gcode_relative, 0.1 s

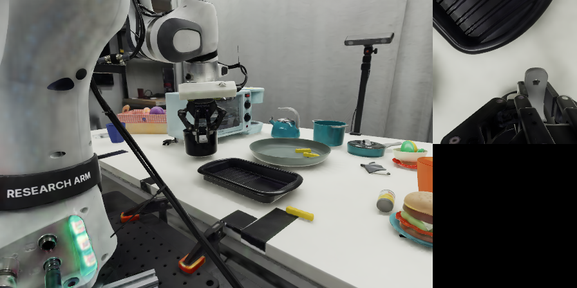R 404 163 88, 14 17 -98, -81 59 -1, 24. Camera -61 -379 253, 67 70 -25, 72 -70 -3

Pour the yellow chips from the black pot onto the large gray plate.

G91 G1 X1.2 Y-2.7 Z5.4 A0.1 B0.1 C-2.3 S0.1
